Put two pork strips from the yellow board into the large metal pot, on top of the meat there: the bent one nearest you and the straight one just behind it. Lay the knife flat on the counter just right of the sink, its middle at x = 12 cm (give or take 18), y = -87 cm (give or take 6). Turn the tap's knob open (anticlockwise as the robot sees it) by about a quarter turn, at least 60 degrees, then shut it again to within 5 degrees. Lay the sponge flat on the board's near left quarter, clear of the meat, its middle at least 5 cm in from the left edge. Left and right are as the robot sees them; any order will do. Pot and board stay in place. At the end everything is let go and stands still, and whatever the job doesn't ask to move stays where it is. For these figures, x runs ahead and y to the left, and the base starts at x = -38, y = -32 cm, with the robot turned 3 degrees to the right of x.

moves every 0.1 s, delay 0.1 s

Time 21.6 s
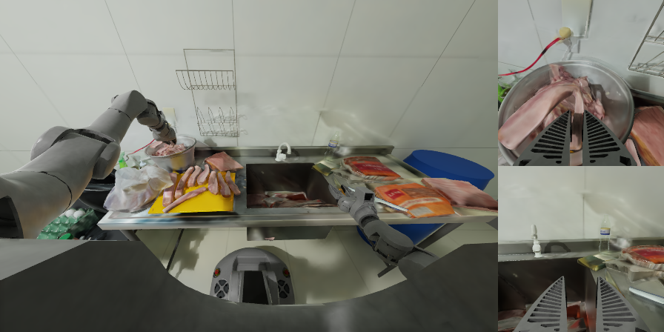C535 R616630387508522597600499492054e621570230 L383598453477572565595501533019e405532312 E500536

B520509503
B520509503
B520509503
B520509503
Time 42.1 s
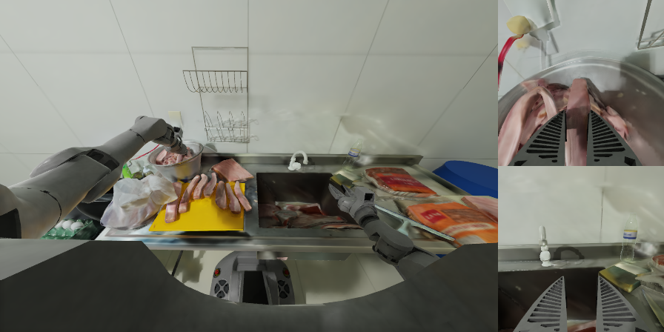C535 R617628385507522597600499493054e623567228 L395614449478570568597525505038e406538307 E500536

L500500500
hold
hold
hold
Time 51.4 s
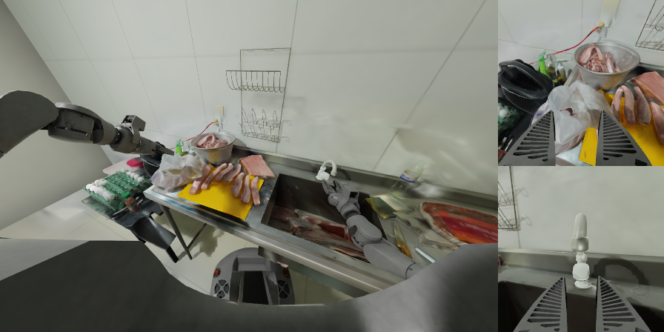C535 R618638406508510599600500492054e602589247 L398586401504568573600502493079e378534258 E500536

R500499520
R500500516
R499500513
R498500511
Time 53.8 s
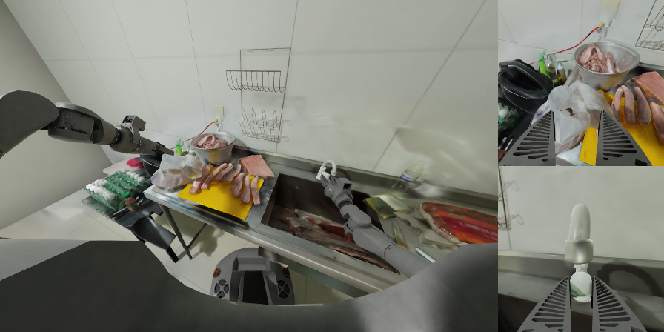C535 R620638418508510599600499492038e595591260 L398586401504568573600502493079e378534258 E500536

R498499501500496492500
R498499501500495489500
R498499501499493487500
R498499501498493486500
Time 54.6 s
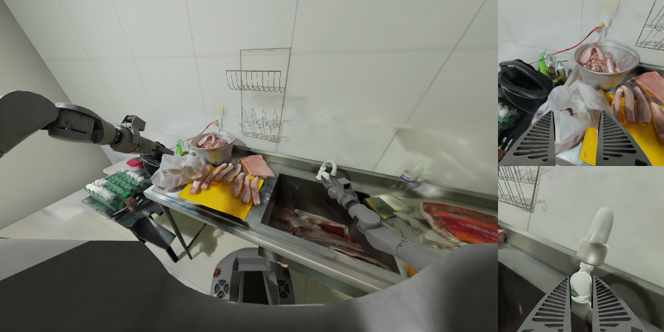C535 R620638418496512599594468507038e600588263 L398586401504568573600502493079e378534258 E500536

R499499501499493486500
R498499501499492485500
R499499501499492485500
R499499501499493486500
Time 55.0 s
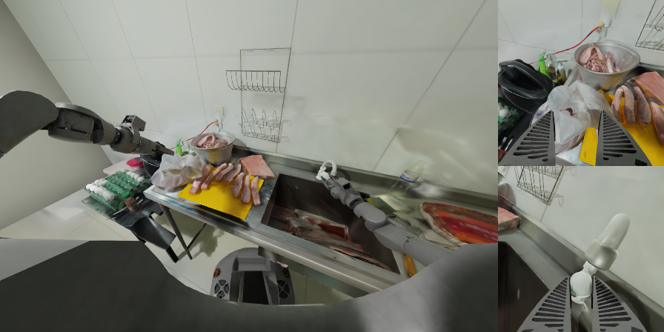C535 R621637419489515598585450517038e603585265 L398586401504568573600502493079e378534258 E500536

R499499501498493486500
R499499501498493485500
R499499501499493485500
R499499501499493485500
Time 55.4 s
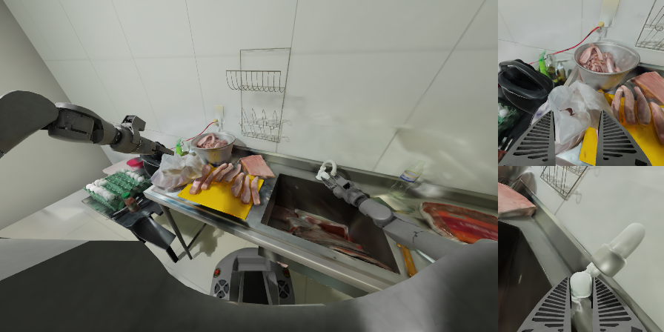C535 R621637419483520597571434526038e606582267 L398586401504568573600502493079e378534258 E500536

R499499501499492486500
R499499500499492486500
R499499501499493485500
R499499501499493485500
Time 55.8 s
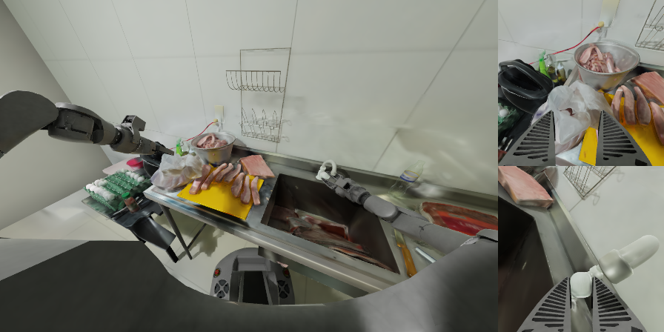C535 R621637419478525594553422533038e609579270 L398586401504568573600502493079e378534258 E500536

R499499500498493486500
R499499500498493486500
R499500500499493486500
R499499501499494488500
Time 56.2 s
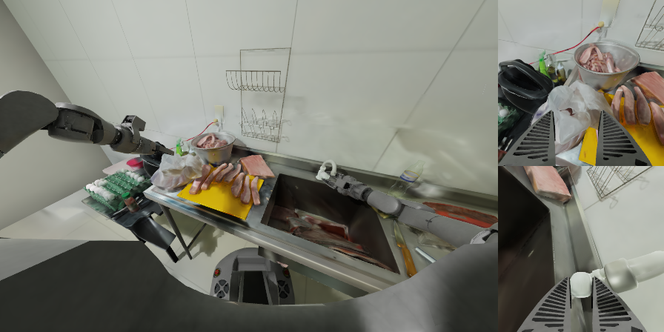C535 R621636419475532591534414539038e613575271 L398586401504568573600502493079e378534258 E500536

R499499501499495491500
R499499500500496493500
R499499500500498496500
hold
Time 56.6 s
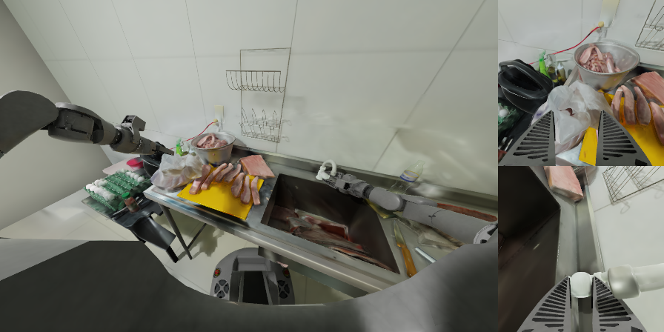C535 R621636419474536589521412542038e614573272 L398586401504568573600502493079e378534258 E500536

hold
hold
hold
R499499501501501503500
R499499501501502505500
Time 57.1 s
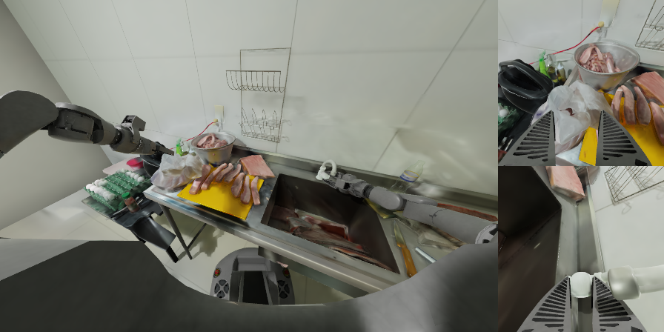C535 R621636419474536589520412542038e615572271 L398586401504568573600502493079e378534258 E500536

R499499501501504509500
R499499501501506511500
R499499501501507514500
R499499501501507515500
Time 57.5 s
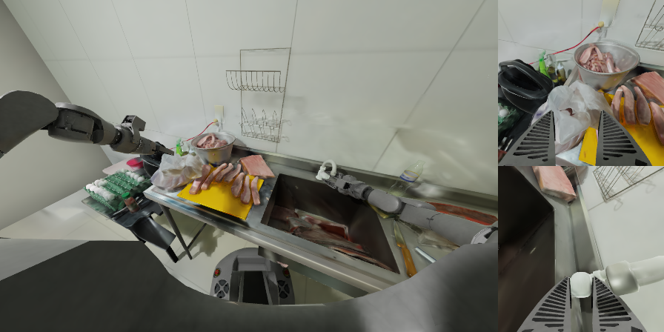C535 R621636419475533591533414540038e613575271 L398586401504568573600502493079e378534258 E500536

R499499501502507515500
R499499501502507515500
R499499501502507516500
R499499500502507516500
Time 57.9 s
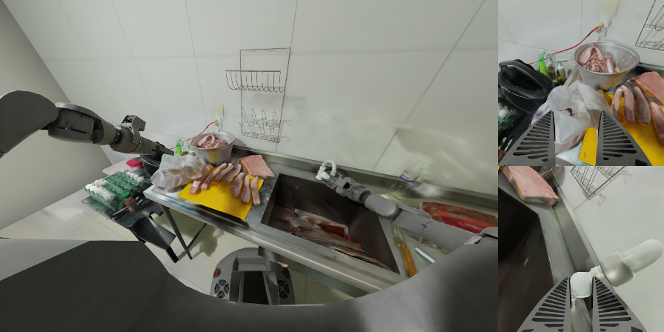C535 R621637419478526594553422534038e609578270 L398586401504568573600502493079e378534258 E500536

R499499500502508515500
R499499500502508515500
R499499500501507515500
R499499501501507515500
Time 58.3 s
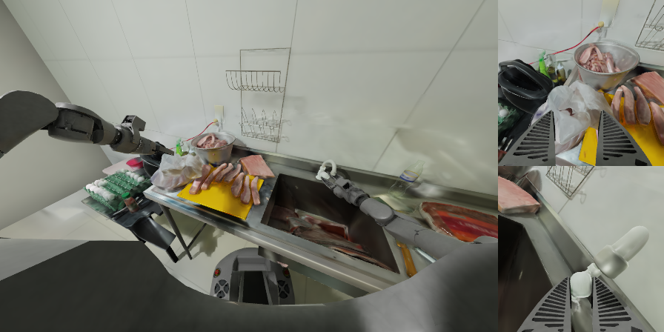C535 R621637419483520597571434526037e606582268 L398586401504568573600502493079e378534258 E500536

R499499501502507515500
R499499500502507516500
R500499500502507516500
R500499500502507515500
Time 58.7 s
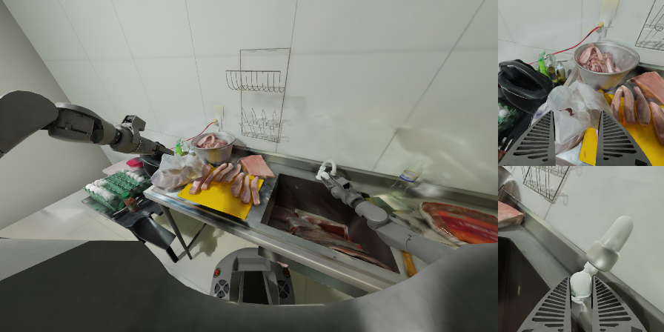C535 R620637419489515598585450517037e603585265 L398586401504568573600502493079e378534258 E500536

R499499501502508515500
R499499501501508515500
R499499500501507516500
R500499500502507515500
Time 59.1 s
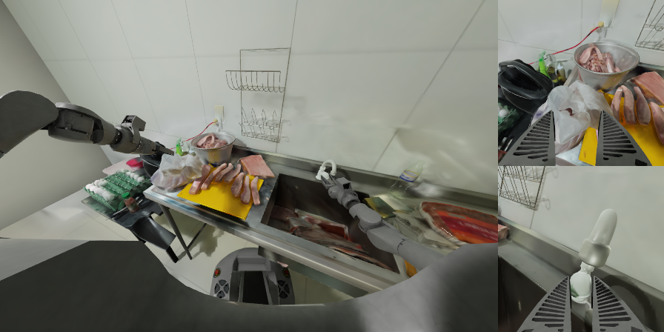C535 R620638419496512599594468507037e600588263 L398586401504568573600502493079e378534258 E500536

R500499500502507515500
R499499500502507515500
R499499500501507514500
R499499500501506513500
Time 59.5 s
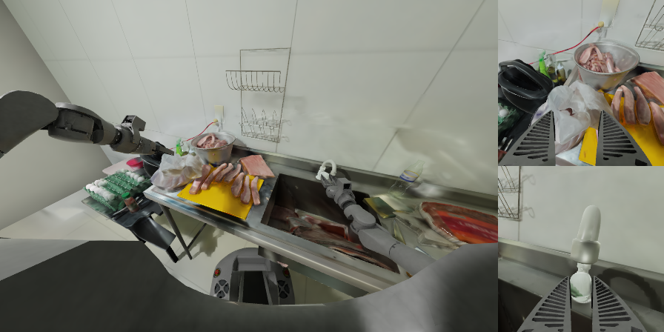C535 R620638419504510599599487498037e597590261 L398586401504568573600502493079e378534258 E500536

R499499500501505510500e489506497
R499499501501504508500e490505499
R499500501501502504500
hold
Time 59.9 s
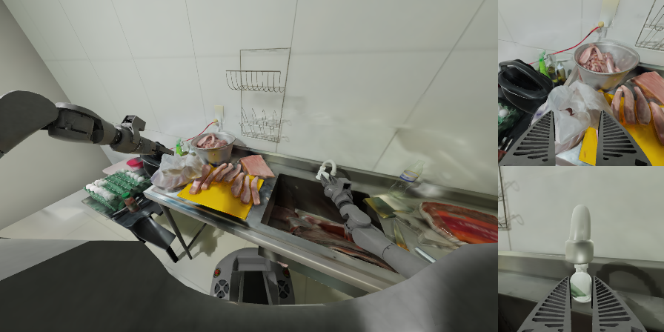C535 R619638419509509599600500491037e594592260 L398586401504568573600502493079e378534258 E500536

hold
hold
hold
R499499501500500501518
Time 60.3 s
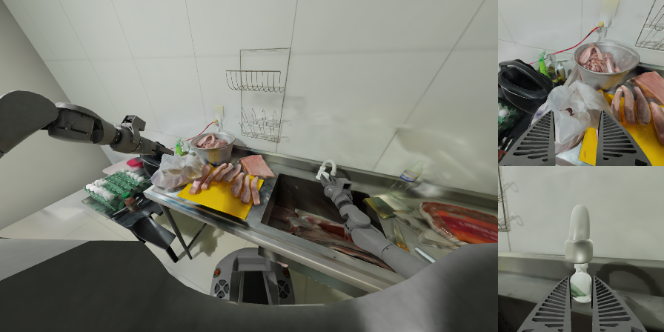C535 R619638419509509599600500491037e593592260 L398586401504568573600502493079e378534258 E500536

R499499501500500501518
R501500500500500501512
R503501499
R503501500
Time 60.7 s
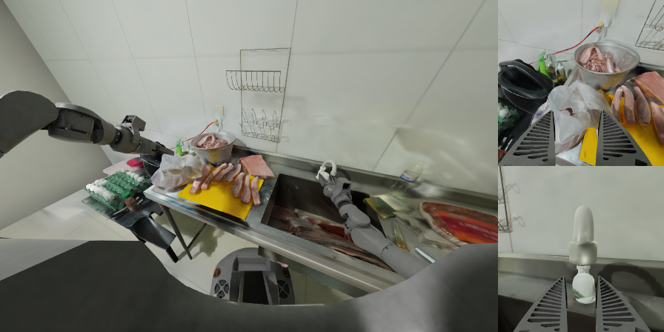C535 R618638419508509599600501492053e593592260 L398586401504568573600502493079e378534258 E500536

hold
hold
R499497486
R498496472
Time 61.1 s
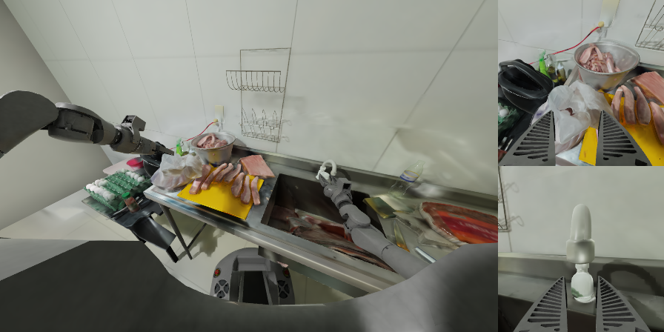C535 R619637418509509599600501491053e594592258 L398586401504568573600502493079e378534258 E500536

R497501463
R497502462
R497501462
R497501461
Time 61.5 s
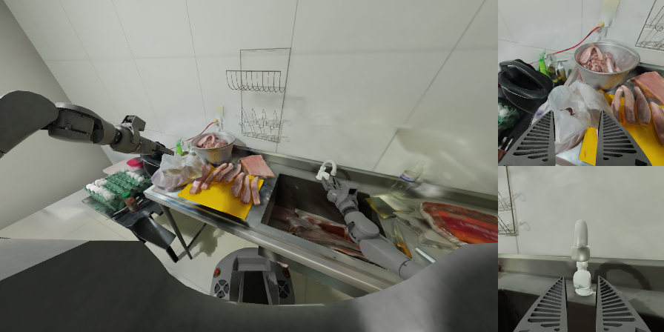C535 R618635406509508599600502491053e600590246 L398586401504568573600502493079e378534258 E500536

R499502461497499499500
R501501462496499499500
R508502464493498499540e522477466
R513504465490497499540e527470469
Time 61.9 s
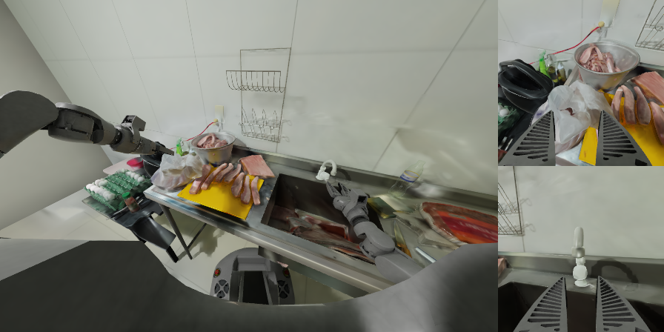C535 R619632393508511599600501491061e607583233 L398586401504568573600502493079e378534258 E500536

R517508468486496499540
R520509472484495498532
R522509476483494497522
R523511477482493498509
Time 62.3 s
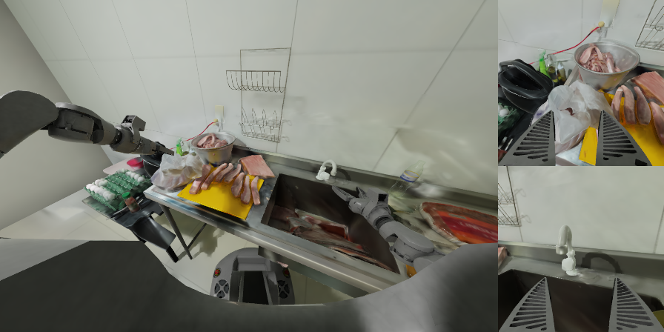C535 R629630383505526596600499495114e619568225 L398586401504568573600502493079e378534258 E500536

R524513477481493498500
R524516476481494498500e513470497
R526519473480494498500e506482497
R531516474481496499500
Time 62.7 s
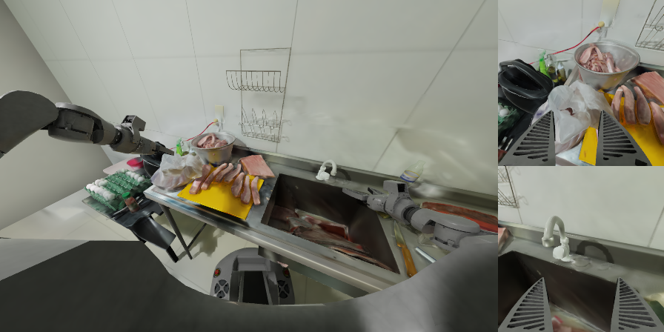C535 R639629377498546589600497504119e628552225 L398586401504568573600502493079e378534258 E500536

R532513475482496499500
R531510477482495498500
R532510479482496498500
R532510481482496498500e505493527
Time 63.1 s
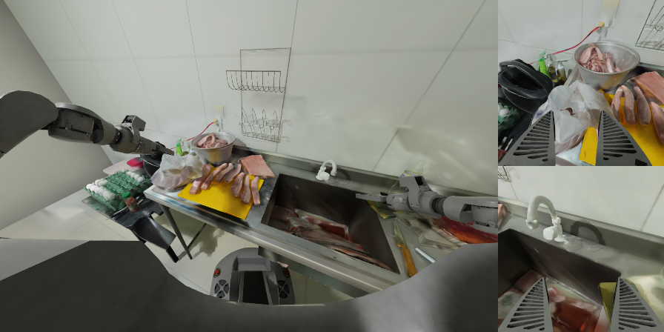C535 R652630369493565575599498511119e631546229 L398586401504568573600502493079e378534258 E500536

R534510484484496498500e504495533
R536503492486496498500
R523499498492497497500
R521500501494498497500
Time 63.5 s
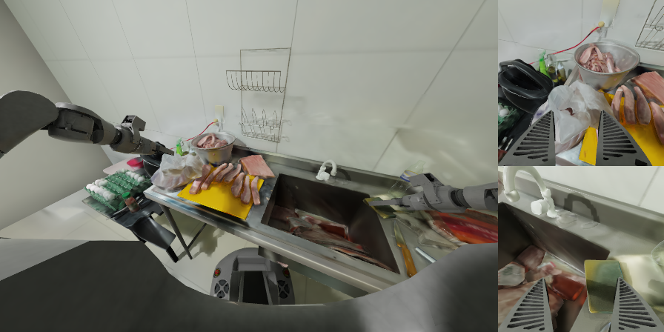C535 R663634362490580559599500517119e633543241 L398586401504568573600502493079e378534258 E500536

R521507496492498499500
R525496505495498498500
R517484515
R516482518501499498500e498510520
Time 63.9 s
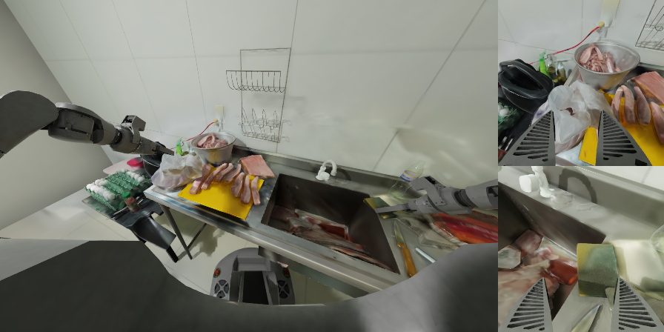C535 R669640358489586550598501520119e633544249 L398586401504568573600502493079e378534258 E500536

R514493510498499499500e496514520
R510493511
R509487516502500500500
R509497505499499499500e494514514
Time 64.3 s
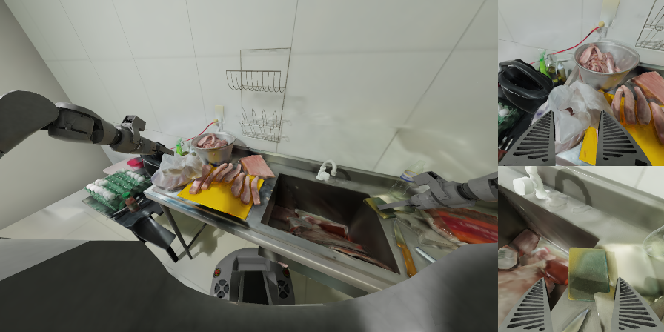C535 R674638360489587547598501521119e631548256 L398586401504568573600502493079e378534258 E500536

R507499504e493515514
R504502503499501500500
R506504499
R506501500498500500500
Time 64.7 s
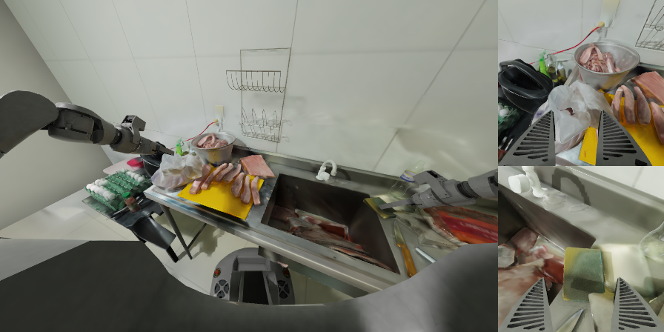C535 R676638360489588546598501522119e630552260 L398586401504568573600502493079e378534258 E500536

R505501500e496507509
R502497503e497505505
hold
R501504496
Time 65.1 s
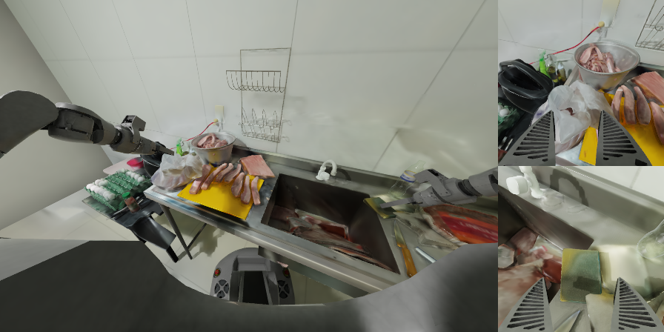C535 R677638361489588545598501522119e628554263 L398586401504568573600502493079e378534258 E500536

R502503497
R502501499
hold
hold
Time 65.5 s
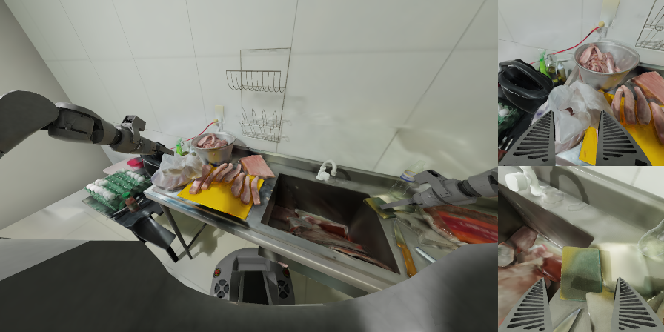C535 R677638361489589544598501522119e628554264 L398586401504568573600502493079e378534258 E500536

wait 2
R499510503
R497521507
R495523511
R495519514
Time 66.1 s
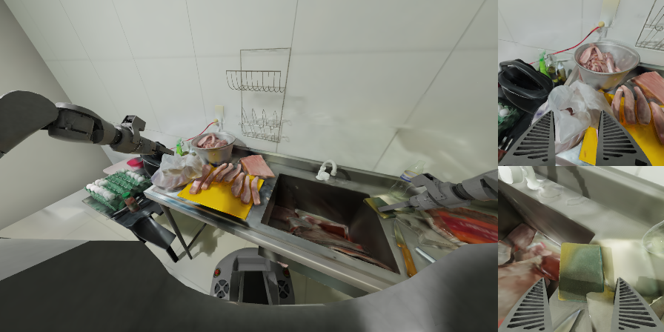C535 R677644361489589543598501522119e627557266 L398586401504568573600502493079e378534258 E500536

R496514513
R497511512
R498507508
R497504507
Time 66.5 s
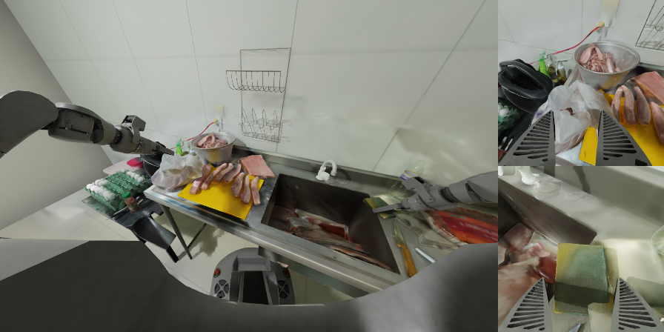C535 R676650364489589544598501522119e623560271 L398586401504568573600502493079e378534258 E500536

R499502503501500500460
R499501502501500500460
R499500501500499500460
R498500501500499500460
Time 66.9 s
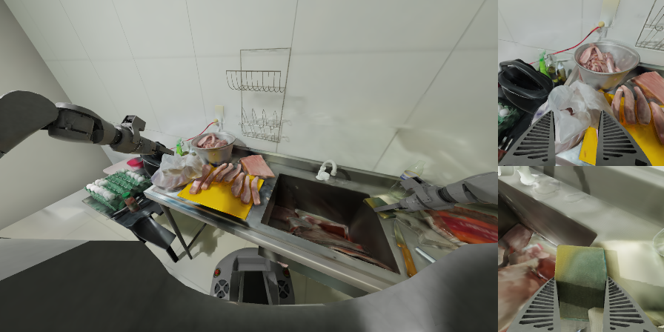C535 R676651365489589544598501522082e623561272 L398586401504568573600502493079e378534258 E500536

R499499501500500500460
R500500501500500500460
R502499506
R502497513
